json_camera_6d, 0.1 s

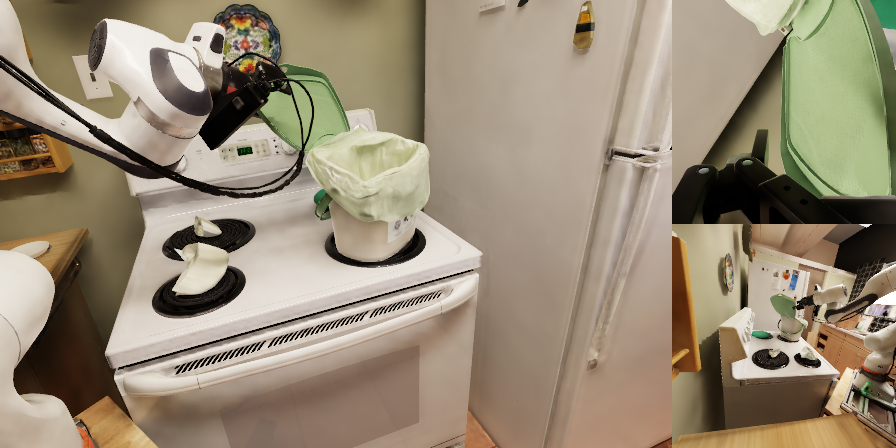R -124 -251 785, 57 -3 82, -74 43 53, 81. Camera 438, -9 -90 -42
{"arm": {"position": [-0.124, -0.251, 0.785], "rotation": [0.368, 0.904, -0.216, -0.737, 0.425, 0.525], "gripper": 0.081}}

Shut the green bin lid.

{"arm": {"position": [-0.099, -0.251, 0.765], "rotation": [0.161, 0.981, -0.113, -0.816, 0.196, 0.543], "gripper": 0.080}}
